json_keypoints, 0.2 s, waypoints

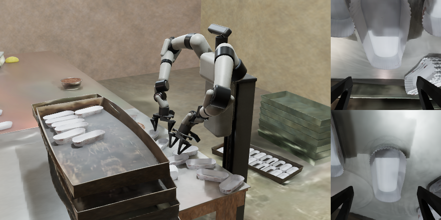R 231 -178 88, 13 12 -98, -70 71 0, 82. L 243 53 83, 48 7 -88, -16 99 -1, 81. Camera 858 1644 914, -31 -89 -34, -94 33 0
{"right": {"points": [216.0, -192.7, 206.1, 267.2, -214.1, 88.1, 195.4, -141.5, 88.0]}, "left": {"points": [185.7, 44.4, 187.9, 234.7, 102.9, 82.3, 251.3, 3.0, 83.2]}}

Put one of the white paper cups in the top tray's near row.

{"right": {"points": [215.9, -192.9, 206.1, 267.0, -214.2, 88.1, 195.5, -141.9, 87.9]}, "left": {"points": [173.8, 43.1, 187.5, 222.4, 103.9, 82.8, 240.3, 3.0, 82.6]}}
